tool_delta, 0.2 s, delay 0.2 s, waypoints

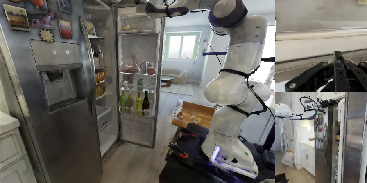R 27 -384 1057, -4 0 100, -100 0 -4, 0. Camera 1254, 1 30 95, 100 -2 0

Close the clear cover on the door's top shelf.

R498501500500500500500
